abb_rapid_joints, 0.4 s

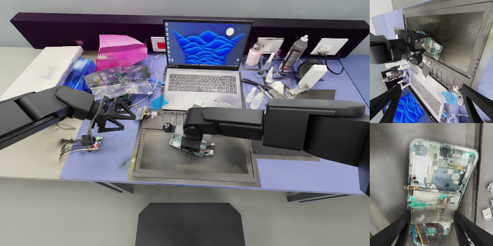R joints -48 13 93 -75 -49 6 69, 472 0 25, 1 1 -100, 97 -23 1, 59. L joints 38 -57 -66 90 -61 -3 53, 484 216 165, -1 -77 -64, 1 64 -77, 86. Torso joints 26. Base. Camera 218 27 616, 50 0 -86, 0 -100 0
T_ROB_R: MoveAbsJ [-48.0,13.1,92.8,-74.9,-49.1,6.0,68.6], vmax, fine, tool0;
T_ROB_R: g_MoveTo 59.4;
T_ROB_L: MoveAbsJ [38.2,-56.9,-66.1,90.1,-60.5,-2.6,53.0], vmax, fine, tool0;
T_ROB_L: g_MoveTo 86.3;
Set_torso [25.9];
Set_base [0.0,0.0,0.0];

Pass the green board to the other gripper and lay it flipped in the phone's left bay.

T_ROB_R: MoveAbsJ [-48.2,13.1,92.9,-75.3,-49.3,5.6,69.8], vmax, fine, tool0;
T_ROB_R: g_MoveTo 53.9;
T_ROB_L: g_MoveTo 86.5;
Set_base [-0.3,0.0,0.0];
